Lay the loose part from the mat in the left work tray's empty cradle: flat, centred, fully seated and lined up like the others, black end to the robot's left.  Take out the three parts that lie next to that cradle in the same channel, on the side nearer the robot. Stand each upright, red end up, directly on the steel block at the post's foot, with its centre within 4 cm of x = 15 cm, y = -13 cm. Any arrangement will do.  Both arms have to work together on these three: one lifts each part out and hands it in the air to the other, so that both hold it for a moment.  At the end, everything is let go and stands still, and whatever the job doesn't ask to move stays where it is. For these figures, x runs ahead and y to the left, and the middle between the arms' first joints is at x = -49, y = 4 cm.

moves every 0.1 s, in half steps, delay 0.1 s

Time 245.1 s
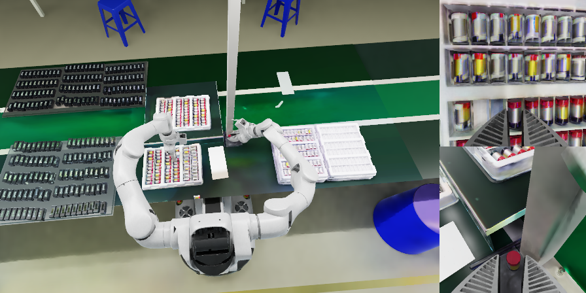C559 R509838467443576532550501587032e583769361 L426842429502599485509484402017e414706374

R508486499 L514446497501500488500
R513480493 L531448495502500476500
R519468490 L547458490503500470500
R526460482 L555466489505500470500
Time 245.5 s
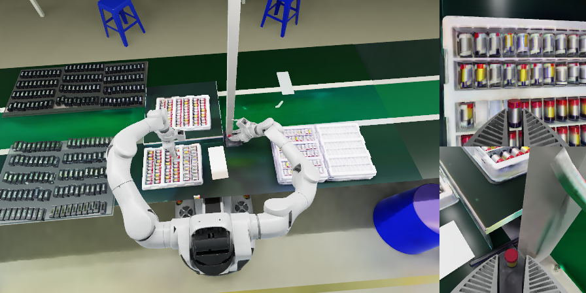C559 R511834466444576532550500587032e586768359 L431832428515598486507485401017e408701371

R507464461503492514496 L555474489504500472500
R485470440504486524500 L553478491502500474500
R485488446502488520500 L539484493502500480500
R478492448502488520500 L539490491502502480500
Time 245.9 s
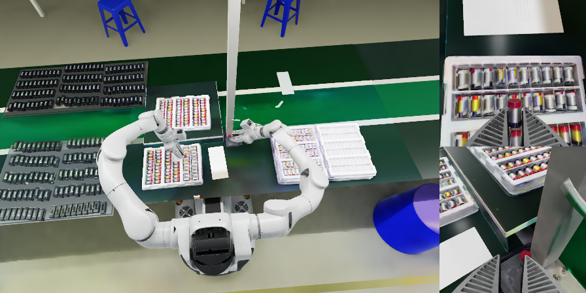C559 R511828457433568530544504590028e592767352 L440828427531594488504486401017e400700367

R465484441506484527500 L549488488502502478500
R471490445504486520500 L541490490502500482500
R471494445502488520500 L541492490502500480500
R461486440504486526500e501528462 L549490488502500476500
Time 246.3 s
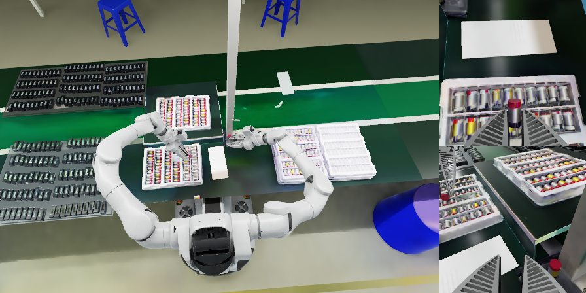C559 R505825447421556524534507594028e596770345 L449826425543590490502488401016e395702365

R468492449504488522500e497528470 L541492488502500480500
R465502445502486522500 L541492490502500480500
R459490442504484526500 L549490488502500478500
R466488455504488522500 L541494490502500482500
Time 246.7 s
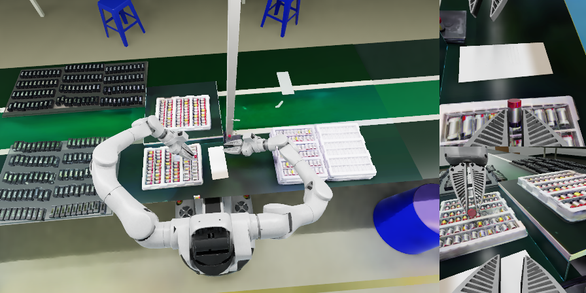C559 R498823436410541517522508597028e595775340 L457825423556583491500489401016e391705364

R466488455504490522500 L541492490502502480500
R462484454504488524500 L545492490502502478500
R464490457502488522500 L539494489502500482500
R478492476501494514500 L523496494501500490500
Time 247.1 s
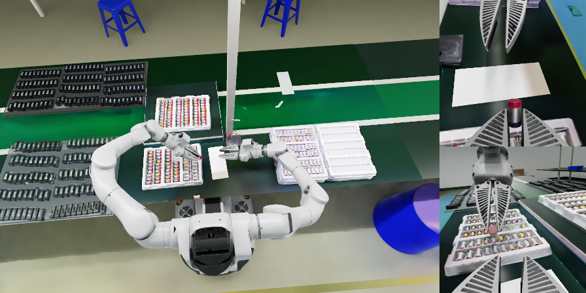C559 R491821427404528510512508599028e592780337 L465824422565575492498491400016e389709363

R479494482501496512500 L523494494501500490500e488518495
R478492480503494512500 L524494496501500488500e488520495
R476494480501494512500 L517502491499500490500
R481494486501496510500 L514498495501500492500
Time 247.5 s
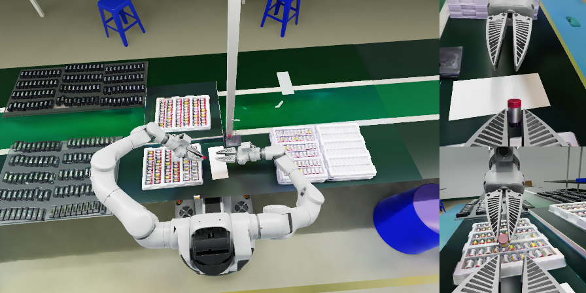C559 R487821423402521506508508599028e588783337 L469824420570571492497492400016e387712362

R485494489501496510500 L514494497501500494500
R487494491501496508500 L514494497501500494500
R489492493501498506500 L514496499
R490490495501500506500e504496504 L512496499500500496500
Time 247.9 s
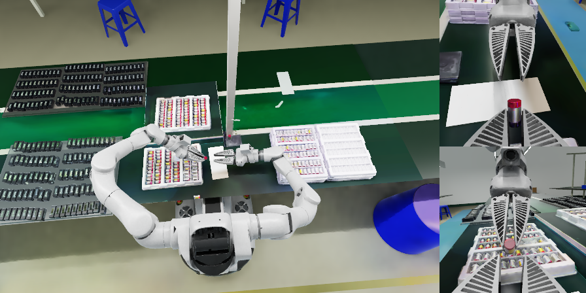C559 R485821421401517503505507600028e586785338 L470824420572569493497493400016e387714362

R491492493499498506500e504496504 L512494499501500494500
R496490504502500504500 L512494497
R494490501502500504500 L510496499
R496492500 L508496501
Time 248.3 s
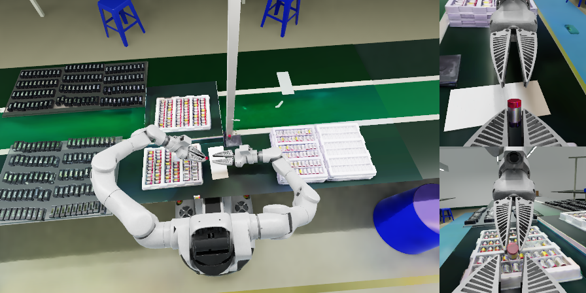C559 R483821420401514502503507600028e585785338 L472823420574567493497493400016e386714362

R498494502 L506496501
R500494502 L504496500
R500492502 L504496500
R498492502 L504496500
